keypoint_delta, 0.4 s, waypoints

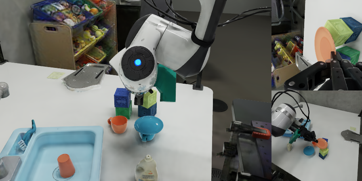R 15 413 732, 4 61 79, -6 79 -61, 3. Camera 569, 0 50 87, 100 0 0

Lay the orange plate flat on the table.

R491499461593516458581507467
